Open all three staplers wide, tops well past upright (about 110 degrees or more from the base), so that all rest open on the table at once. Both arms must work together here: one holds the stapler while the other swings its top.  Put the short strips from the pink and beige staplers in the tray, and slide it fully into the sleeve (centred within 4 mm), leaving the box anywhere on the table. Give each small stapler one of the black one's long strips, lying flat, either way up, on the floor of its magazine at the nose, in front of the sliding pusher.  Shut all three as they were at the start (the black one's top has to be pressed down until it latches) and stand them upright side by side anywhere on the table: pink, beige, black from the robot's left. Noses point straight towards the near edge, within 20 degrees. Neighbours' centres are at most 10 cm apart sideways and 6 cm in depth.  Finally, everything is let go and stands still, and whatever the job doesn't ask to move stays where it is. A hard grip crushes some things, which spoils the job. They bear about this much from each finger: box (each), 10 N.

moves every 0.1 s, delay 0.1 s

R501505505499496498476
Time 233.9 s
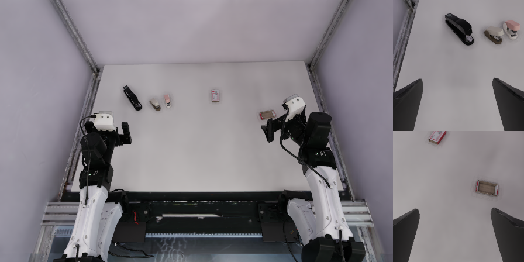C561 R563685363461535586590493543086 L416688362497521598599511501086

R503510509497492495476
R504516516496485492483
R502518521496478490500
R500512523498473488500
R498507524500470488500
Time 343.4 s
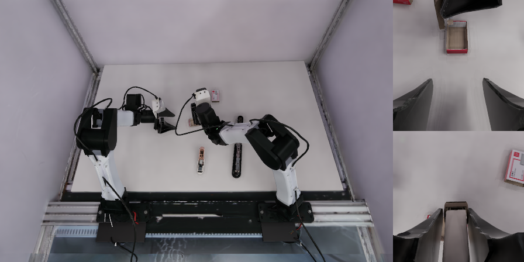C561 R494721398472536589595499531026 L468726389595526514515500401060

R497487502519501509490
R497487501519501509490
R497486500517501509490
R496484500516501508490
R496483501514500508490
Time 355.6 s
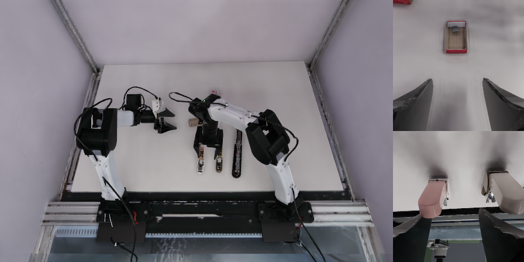C561 R501725345496597478599501487055 L468726389595526514514500401060

R488494501
R489494500
R488494500
R489494500
R491494500
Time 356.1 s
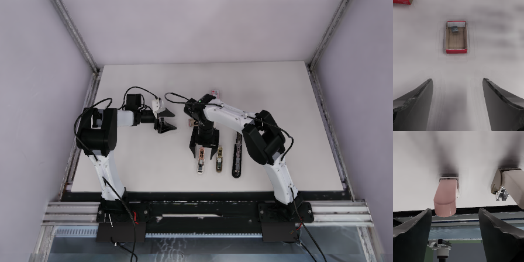C561 R498724345497598478599500486055 L468726389595526514514500401060

R494494500
R496494500
R497494501
R497495501
R497495501
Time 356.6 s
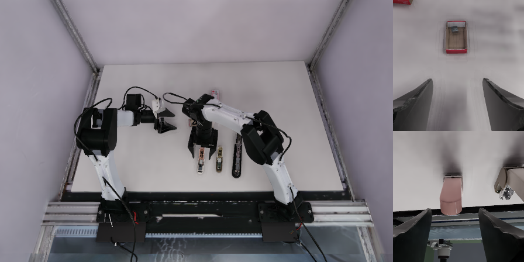C561 R497724345497598479599500486055 L468726389595526514514500401060

R498497500
hold
hold
hold
hold
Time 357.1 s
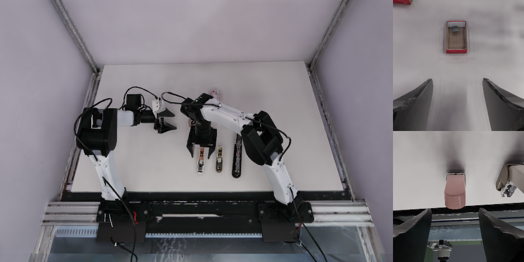C561 R496723345497598480599500487055 L468726389595526514514500401060

hold
R501509500497500501500
R501516500493501502500
R500522499491501502500
R499523499490500503500
R499519500491500504500
R498511500493500505500
R497507501495500506500
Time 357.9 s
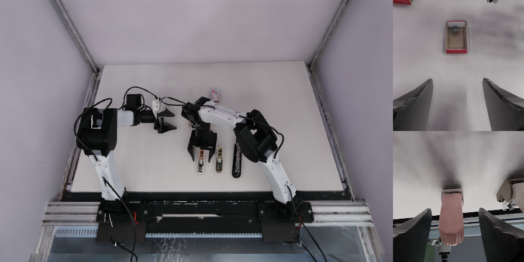C561 R497731344500596471599495486055 L468726389595526514514500401060

R496506501495499506500
R496508500495499506500
R497510500494499505500
R497509501494500505500
R497505502496500505500
